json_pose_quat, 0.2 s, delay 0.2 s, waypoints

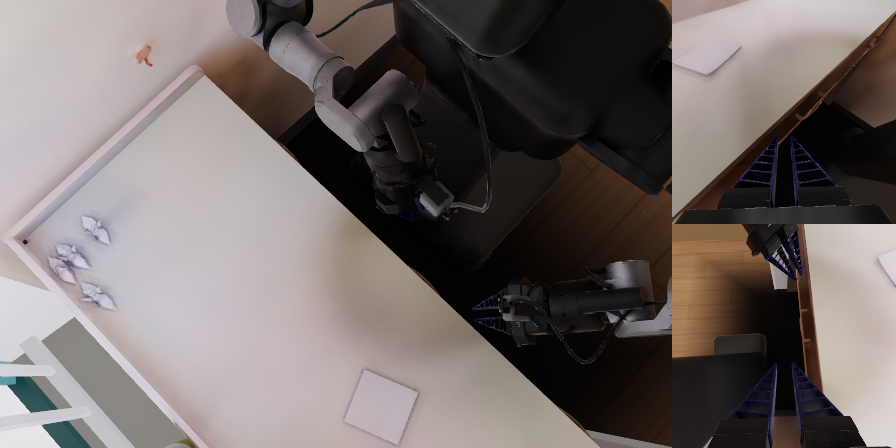R 165 48 62, 1 53 -85, 100 -3 0, 23. L 210 256 -10, 57 -56 -61, -70 -71 -1, 20. Camera 469 136 1250, -15 -15 -98, -70 72 0
{"right": {"position": [0.165, 0.048, 0.062], "rotation": [0.191, -0.691, -0.669, -0.196], "gripper": 0.023}, "left": {"position": [0.210, 0.256, -0.010], "rotation": [0.165, 0.828, -0.343, 0.412], "gripper": 0.020}}

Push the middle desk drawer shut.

{"right": {"gripper": 0.024}, "left": {"position": [0.191, 0.269, 0.011], "rotation": [0.167, 0.829, -0.343, 0.409]}}
